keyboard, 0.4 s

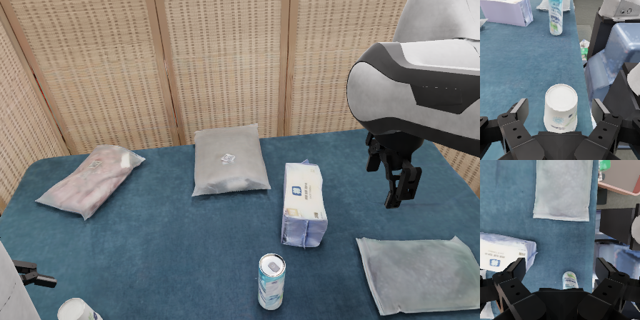R 240 456 439, 1 100 0, 8 0 -100, 85. L -393 636 317, 81 57 9, 11 -1 -99, 78. Camera 771, -2 66 75, 100 3 0

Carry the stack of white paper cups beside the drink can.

L> d28 f24 w1
